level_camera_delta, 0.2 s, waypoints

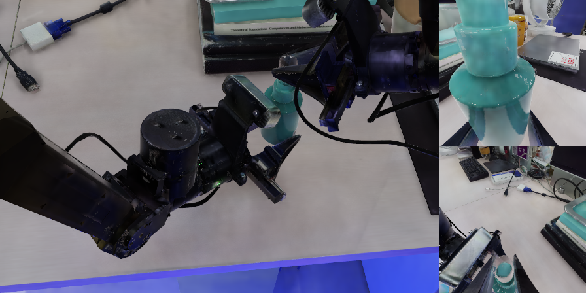R 76 420 381, -82 45 36, 42 3 91, 19. L 77 531 381, 78 20 60, 61 -1 -79, 46. Camera 617, 0 83 55, 100 0 0

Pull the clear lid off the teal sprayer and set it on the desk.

R500497501501500500481 L499501500500500500454
